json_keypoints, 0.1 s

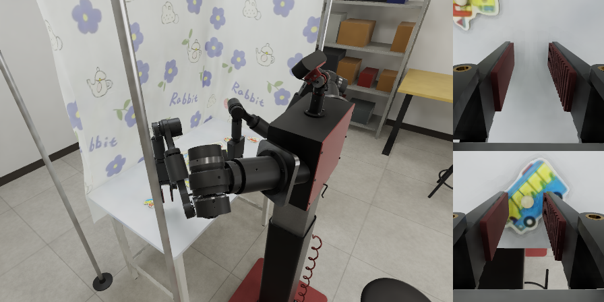R 294 -91 40, 1 0 -100, 0 -100 0, 31. L 435 240 62, 1 -1 -100, -64 -77 0, 31. Camera -304 806 931, 49 -67 -56, -81 -59 0
{"right": {"points": [293.3, -91.3, 159.7, 293.8, -65.3, 39.8, 294.0, -116.4, 39.6]}, "left": {"points": [434.1, 241.7, 181.8, 418.7, 220.8, 61.9, 451.6, 260.1, 61.8]}}

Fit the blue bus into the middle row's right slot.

{"right": {"points": [292.1, -93.0, 140.4, 292.4, -66.9, 20.4, 292.8, -119.2, 20.4]}, "left": {"points": [434.4, 241.8, 181.7, 418.5, 220.5, 61.8, 451.9, 260.6, 61.6]}}
